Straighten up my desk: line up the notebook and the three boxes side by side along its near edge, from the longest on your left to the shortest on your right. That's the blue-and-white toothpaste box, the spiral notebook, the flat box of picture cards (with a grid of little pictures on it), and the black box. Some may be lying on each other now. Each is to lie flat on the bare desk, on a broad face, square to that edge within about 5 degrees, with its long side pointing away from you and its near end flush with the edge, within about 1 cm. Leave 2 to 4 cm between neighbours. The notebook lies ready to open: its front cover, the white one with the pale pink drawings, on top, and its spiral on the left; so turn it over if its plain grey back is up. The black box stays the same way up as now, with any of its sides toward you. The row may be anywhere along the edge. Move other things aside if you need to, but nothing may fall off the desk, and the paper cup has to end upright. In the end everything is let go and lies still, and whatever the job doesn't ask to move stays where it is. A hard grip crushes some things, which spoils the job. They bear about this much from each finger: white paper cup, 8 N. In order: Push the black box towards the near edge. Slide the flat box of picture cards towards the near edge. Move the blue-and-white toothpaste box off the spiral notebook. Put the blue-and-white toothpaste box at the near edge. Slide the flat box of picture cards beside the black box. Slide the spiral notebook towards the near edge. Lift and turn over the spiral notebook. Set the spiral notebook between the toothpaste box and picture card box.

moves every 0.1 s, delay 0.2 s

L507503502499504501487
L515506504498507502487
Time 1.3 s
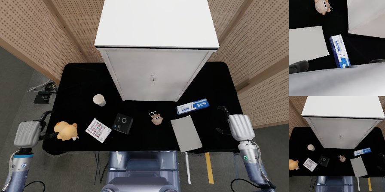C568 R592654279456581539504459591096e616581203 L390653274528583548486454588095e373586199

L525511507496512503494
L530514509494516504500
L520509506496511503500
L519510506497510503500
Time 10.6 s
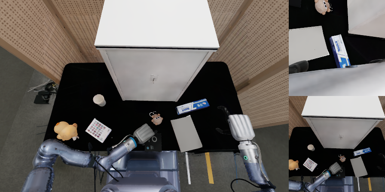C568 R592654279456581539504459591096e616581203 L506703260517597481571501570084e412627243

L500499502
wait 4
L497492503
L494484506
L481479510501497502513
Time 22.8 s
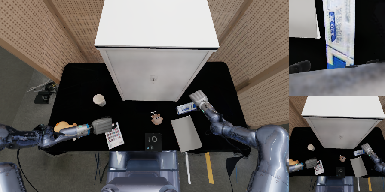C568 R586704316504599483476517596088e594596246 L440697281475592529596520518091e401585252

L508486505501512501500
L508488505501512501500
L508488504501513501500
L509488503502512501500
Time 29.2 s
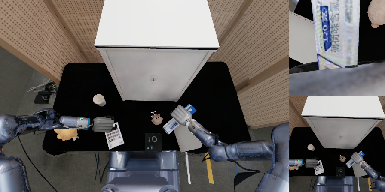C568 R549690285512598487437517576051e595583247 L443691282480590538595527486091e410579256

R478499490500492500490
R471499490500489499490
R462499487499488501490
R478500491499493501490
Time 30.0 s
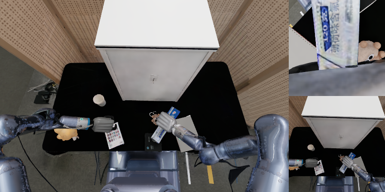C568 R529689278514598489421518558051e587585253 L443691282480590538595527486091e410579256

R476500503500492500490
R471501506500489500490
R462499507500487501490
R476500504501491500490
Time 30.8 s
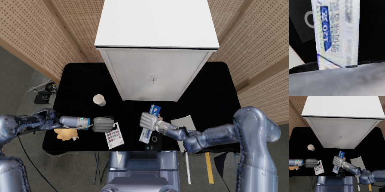C568 R505690281516599494407517532051e574586260 L443691282480590538595527486091e410579256

R480508508500492499490
R475515510500490500490
R472516512501489500490
R484525508501493499490
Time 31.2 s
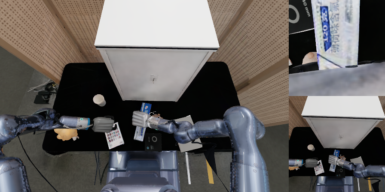C568 R494694285516599495403517520051e569592261 L443691282480590538595527486091e410579256

R495531507503497499490
R500531501502498499490
R499524500
R499519501
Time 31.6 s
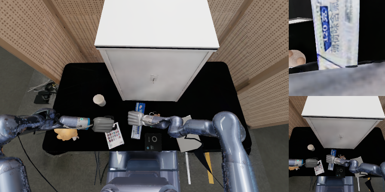C568 R490703287517598497403517515051e567602260 L443691282480590538595527486091e410579256

R500516500
R500513499
R500510500
R500508500
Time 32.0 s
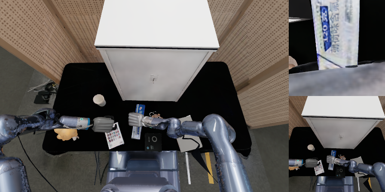C568 R490711287517599497403517515051e562607259 L443691282480590538595527486091e410579256

R500508500
R500506499
R500506499
R500507500
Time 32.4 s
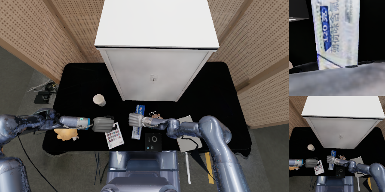C568 R489714287517599497403517515051e560609258 L443691282480590538595527486091e410579256

R501506500
R500502500
hold
R500500499500499500520
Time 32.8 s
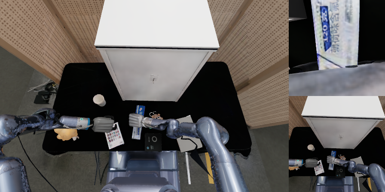C568 R490716287517599497403517515051e559611258 L443691282480590538595527486091e410579256

R500501499500499500520
R500501500501500500511
hold
R500501498
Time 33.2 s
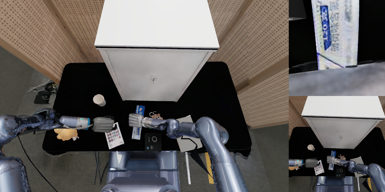C568 R489716287517599499402517514060e559611258 L443691282480590538595527486091e410579256

hold
hold
hold
hold
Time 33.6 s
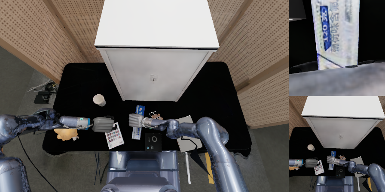C568 R489716287517599497403517515060e559611258 L443691282480590538595527486091e410579256

hold
R500487500
R500474500
R507466502499502501533
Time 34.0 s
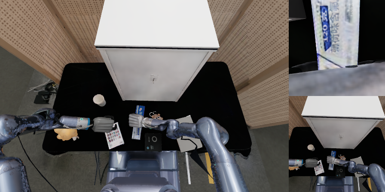C568 R489716287517599498403517514060e560610258 L443691282480590538595527486091e410579256

R515467502499503500533
R514477502500503500518
R520487500499505502505 L507501500500500500493
R531494500499507502500 L513502501500500500493
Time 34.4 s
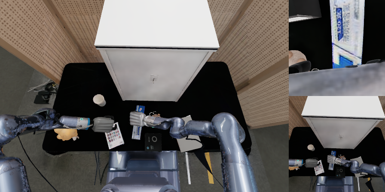C568 R493703288517599499403517516090e571603258 L443691282480590538595527486091e410579256

R539495503501508501500 L517503502
R525496501500505501500 L511502501
R524496501499505502500 L517503501
R530496502501505501500 L526506503
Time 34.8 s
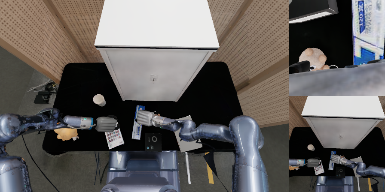C568 R505701288515599496404515525090e581601254 L448691283480590538595527486089e413580257

R539498502501507501500 L532506503
R525499500500505501500 L520504501
R526500501501504500500 L521505501
R530499501501505501500 L526507503
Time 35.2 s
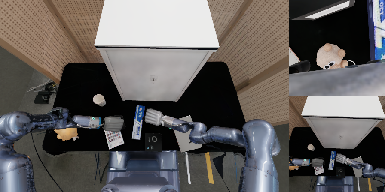C568 R516700289512599496406513532090e588599251 L456693284480590538595527486089e416581259

R539500502501507501500 L533507502
R526500501501504501500 L521505502
R527500501501504501500 L522505502
R532500502501505501500 L526507503
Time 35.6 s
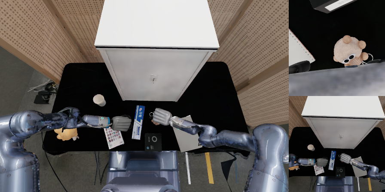C568 R527699289510599496408511539090e593597247 L466696285480590538595527486089e421583261

R540502503501507500500 L533507502
R527501502501505500500 L521505501
R527501501501504501500 L521505501
R532501501501505501500 L524508503
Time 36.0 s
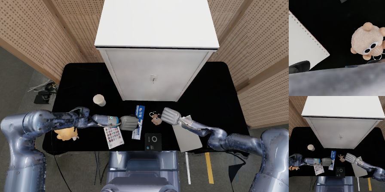C568 R540700290509600496412509546090e598596243 L478698286480590538595527486089e428586262

R541503502501506500500 L531508502
R526501501501505501500 L520505501
R526502501501504500500 L512507500
R531502501501505501500 L508511501
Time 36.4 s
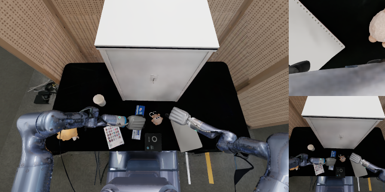C568 R551700291506600497415507552090e601595240 L486701287480590538595527486089e432589263

R540504501501506500500 L509512500
R527503500501504500500 L506508500
R525503501501504500500 L502503500
R526503500500505502500
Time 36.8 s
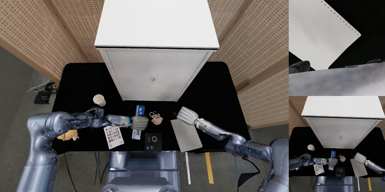C568 R563701291505600497419505558090e603597237 L490704287480590538595527486089e435592263

R529504500500505501500
R522503500501503500500
R515502500
R513502499500502500500
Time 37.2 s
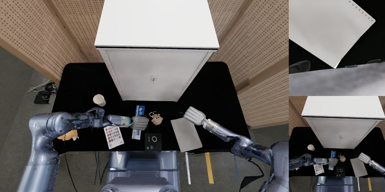C568 R573702292503600498423504563090e604599234 L490704287480590538595527486089e436592263

R511502499
R510502499500502500500
R508501500
R508501500
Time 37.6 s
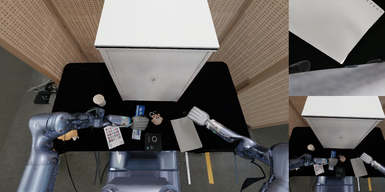C568 R579703292503600498424503565090e605600233 L490704287480590538595527486089e436592263

R508501500501501500500
R508502499
R506501499500501501500
R503500500
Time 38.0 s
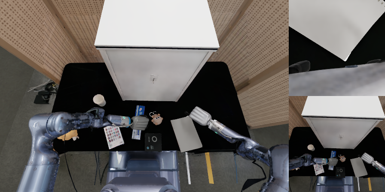C568 R581703292502600498425503566090e605601232 L490705287480590538595527486089e436592263

hold
hold
hold
L500508500
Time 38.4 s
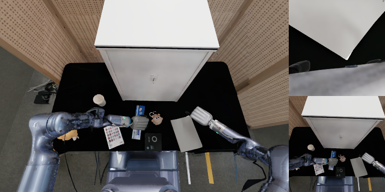C568 R582703292501600499426502567090e605602232 L490705287480590538595527486089e436594263

L499515500
L498518499
L498515500
L499512499
L499508499
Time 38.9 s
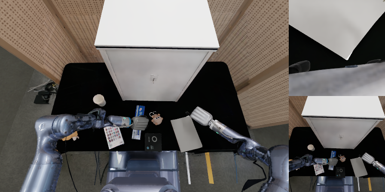C568 R582703292502600498426502567090e605602232 L490711288479590538595527486089e436598262

L499507499
L499507500
L499508500
L499508500
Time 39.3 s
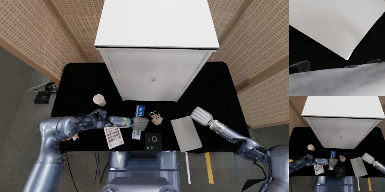C568 R582703292502600498426502567090e605602232 L490713288480590538595527486089e437602261

L499508499
L499505499
L499502499500500500491
L499500500500500500491
